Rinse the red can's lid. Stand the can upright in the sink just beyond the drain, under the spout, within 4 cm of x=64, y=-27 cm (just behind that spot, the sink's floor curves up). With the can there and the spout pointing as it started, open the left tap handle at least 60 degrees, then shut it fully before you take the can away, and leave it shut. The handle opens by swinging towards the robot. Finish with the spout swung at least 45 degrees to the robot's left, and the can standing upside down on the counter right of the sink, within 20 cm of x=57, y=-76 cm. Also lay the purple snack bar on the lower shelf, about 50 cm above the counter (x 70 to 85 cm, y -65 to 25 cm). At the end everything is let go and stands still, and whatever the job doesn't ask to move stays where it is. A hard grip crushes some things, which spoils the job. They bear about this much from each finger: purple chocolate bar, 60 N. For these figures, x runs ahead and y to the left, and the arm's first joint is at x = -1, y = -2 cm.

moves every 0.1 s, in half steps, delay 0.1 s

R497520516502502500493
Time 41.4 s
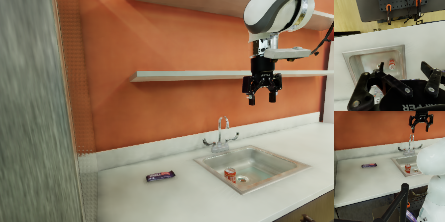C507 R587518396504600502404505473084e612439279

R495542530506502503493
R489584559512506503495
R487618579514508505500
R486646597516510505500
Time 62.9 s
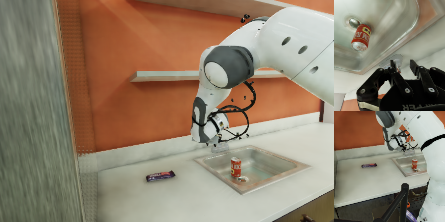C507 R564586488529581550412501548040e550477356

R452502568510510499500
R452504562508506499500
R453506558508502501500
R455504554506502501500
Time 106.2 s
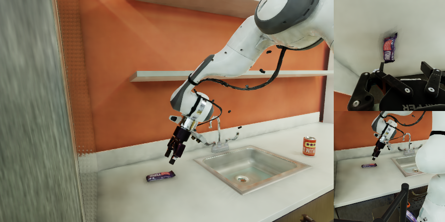C507 R496583429449584484524496403084e584459362

R478568522505502506500
R494558524506502505500
R502536522506502503500
R504518520506502501500
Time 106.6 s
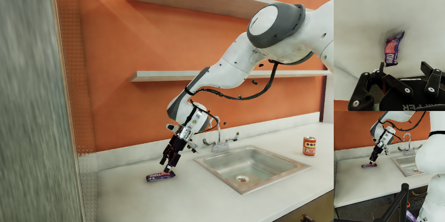C507 R490593429445582483524497403084e583466368

R506506519506502501500
R509502517506502501500
R509504515506502499500
R511506513506502499500
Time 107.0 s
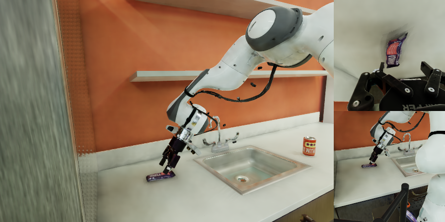C507 R490593430444581484524497403084e582468369

R511506509
R510506505
R508504501
R506504499
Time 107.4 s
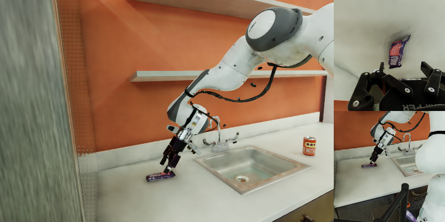C507 R490594432444582486523499403084e583468369

R504502496
R502500496
R502500496
hold
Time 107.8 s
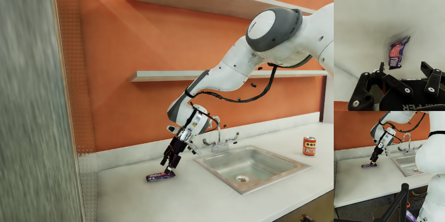C507 R491594432444582486523499403084e583468369

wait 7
R490504505500506500500
R477510510500514500500
R469528507500512500500
R466548503498508500500
